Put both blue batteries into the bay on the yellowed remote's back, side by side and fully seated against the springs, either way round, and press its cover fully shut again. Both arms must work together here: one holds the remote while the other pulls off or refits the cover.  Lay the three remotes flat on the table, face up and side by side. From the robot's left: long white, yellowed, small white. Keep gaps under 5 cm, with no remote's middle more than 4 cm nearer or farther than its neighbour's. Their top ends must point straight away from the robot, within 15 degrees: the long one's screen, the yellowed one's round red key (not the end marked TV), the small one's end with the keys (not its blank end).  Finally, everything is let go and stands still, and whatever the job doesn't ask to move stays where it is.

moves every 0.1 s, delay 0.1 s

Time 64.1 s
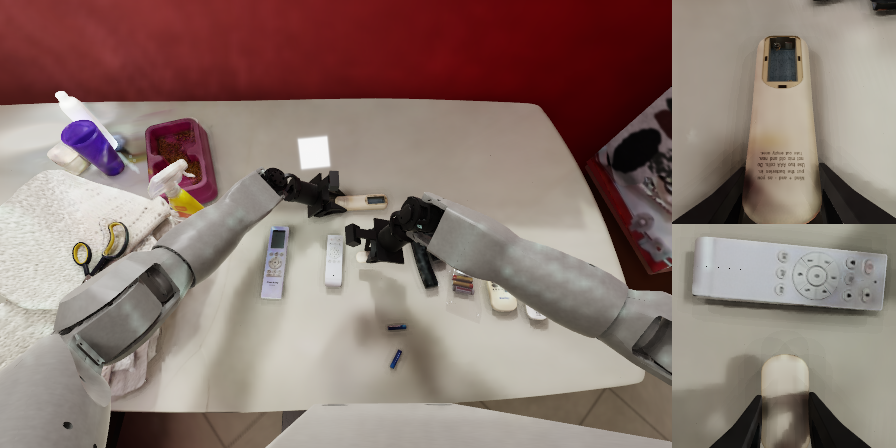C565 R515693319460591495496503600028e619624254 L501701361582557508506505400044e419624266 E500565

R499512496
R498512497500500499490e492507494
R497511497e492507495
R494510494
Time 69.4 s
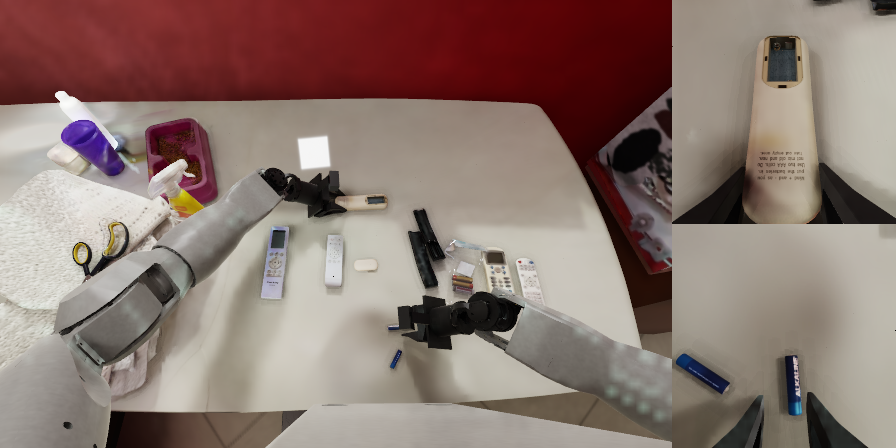C565 R533694278443582499499500600026e645613215 L501701361582557508506505400044e419624266 E500565

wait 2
R499504504500497501500
R499508507500494501500
R499508506500495500500
R498504509
R499504506
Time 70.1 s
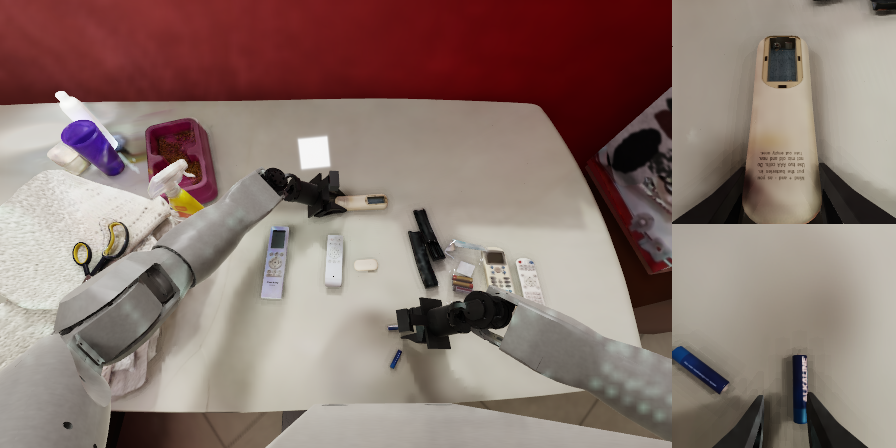C565 R533698277443582495493502600026e644615217 L501701361582557508506505400044e419624266 E500565

R499505502
R500503502
R500503502
R499504502
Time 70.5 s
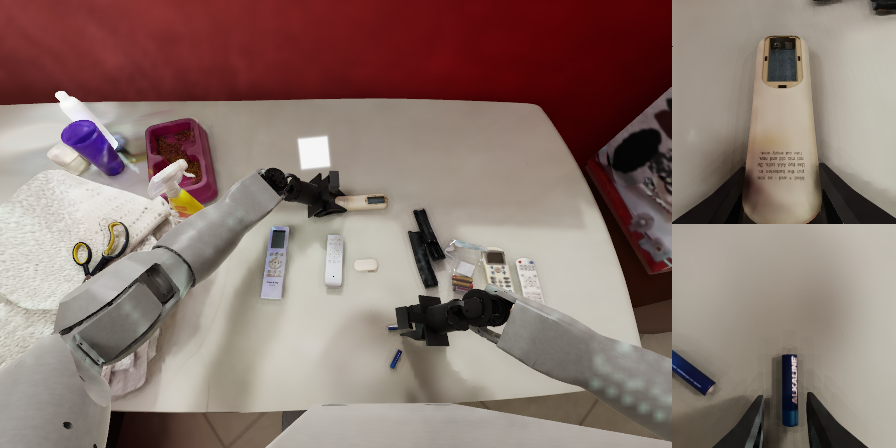C565 R533700278443582495493501600026e643616217 L501701361582557508506505400044e419624266 E500565

R499504502
R499502502
R499501502500500500474
R499501502500500500474
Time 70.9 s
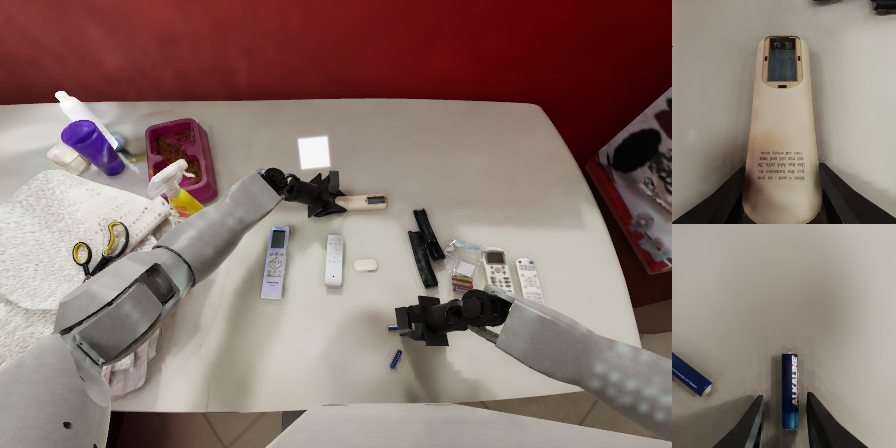C565 R533701278443582494492502600019e643616217 L501701361582557508506505400044e419624266 E500565

R499501505502500500489
R500500502501500499492
R502500501500500499492
R502501501500500499492
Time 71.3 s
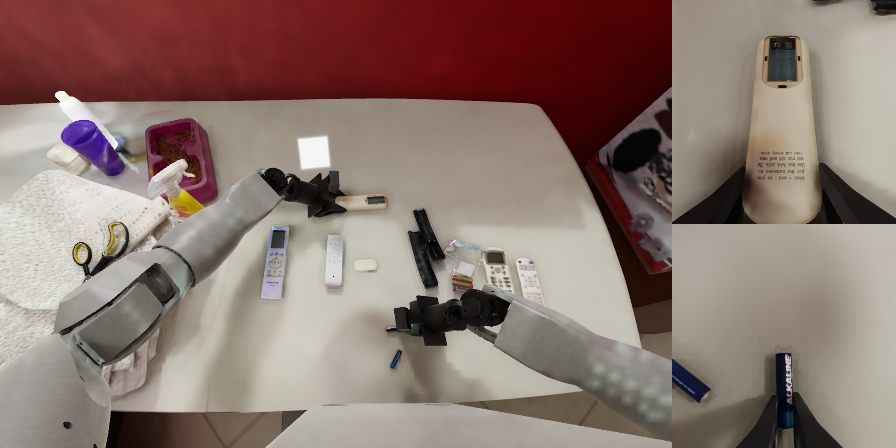C565 R532701279442581495492500600009e643616218 L501701361582557508506505400044e419624266 E500565

hold
hold
hold
hold
L499501499
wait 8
R502477503
R503455506
R499458518501500500492
R494470533502500499492
R489481535501500499492
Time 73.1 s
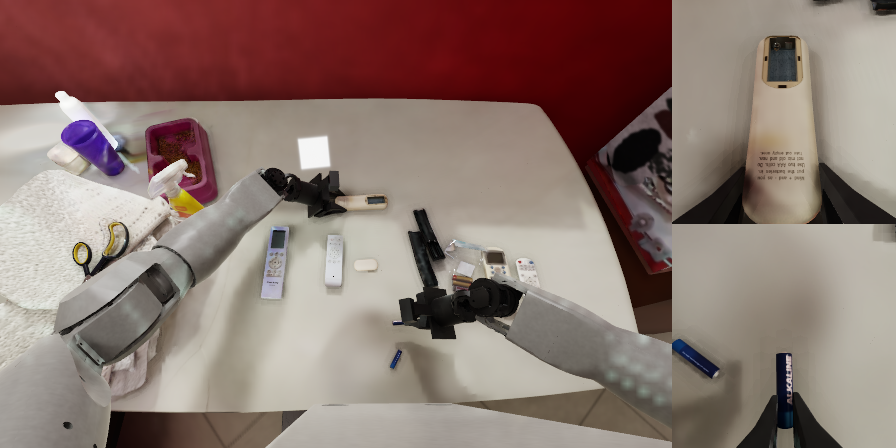C565 R535692281445583495492501600009e646613219 L501701361582557508506505400044e419624266 E500565

R487485535501499499492
R488490536501499499492
R490492534502499499492
R489490535502499499492
